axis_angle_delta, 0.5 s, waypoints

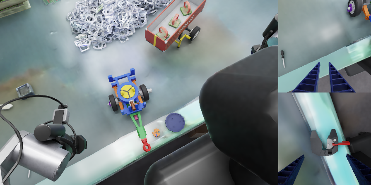R 216 -499 75, -6 -19 -98, -94 35 -1, 103. L 283 300 172, 23 -11 -97, -42 -91 0, 23. Camera 92 151 918, 31 -17 -94, -48 -88 0

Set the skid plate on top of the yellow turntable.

right position: 0.4 0.9 -0.9; rotation: -0.90 0.38 0.21 5.7; gripper: 10.3
left position: 0.0 0.0 0.0
